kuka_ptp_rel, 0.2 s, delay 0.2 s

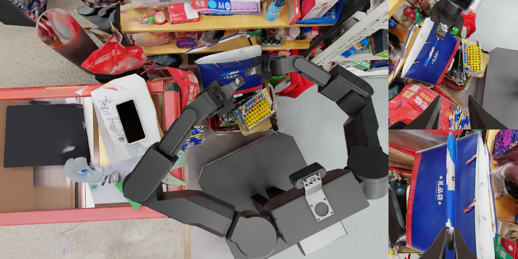R joints -45 33 48 -84 -33 41 54, 510 -122 429, 39 40 -83, 92 -22 33, 8. L joints 88 -41 -76 103 95 -17 -68, 421 62 676, 11 -56 -82, -98 -18 -1, 29. Camera 289 255 1654, 7 -4 -100, -43 -90 0

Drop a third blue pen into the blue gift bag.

R: PTP_REL {A1 -2.02, A2 -0.99, A3 0.96, A4 5.81, A5 2.70, A6 1.90, A7 -4.87}
R: GRIP(4.8)
L: GRIP(30.0)
